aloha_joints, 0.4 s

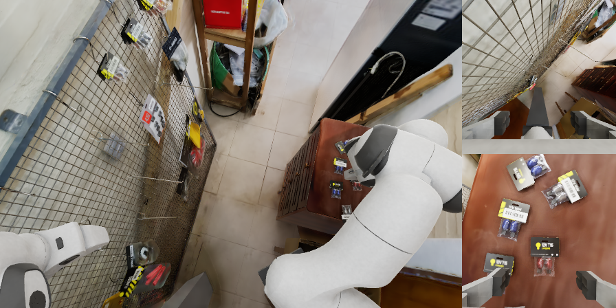R joints -56 56 -10 -115 41 167 -29, 164 -729 75, 0 1 -100, -48 -88 -1, 78. L joints 1 -38 -1 -160 -1 119 44, 319 231 492, -5 -1 -100, 4 -100 1, 78. Camera 201 -113 1108, 29 -14 -95, -44 -90 0
[0.016, -0.655, -0.013, -2.787, -0.019, 2.085, 0.767, 1.00, -0.982, 0.984, -0.173, -2.005, 0.716, 2.920, -0.500, 1.00]

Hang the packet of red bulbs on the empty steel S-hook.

[0.016, -0.655, -0.013, -2.787, -0.019, 2.085, 0.767, 1.00, -0.991, 1.057, -0.162, -1.935, 0.719, 2.933, -0.491, 1.00]
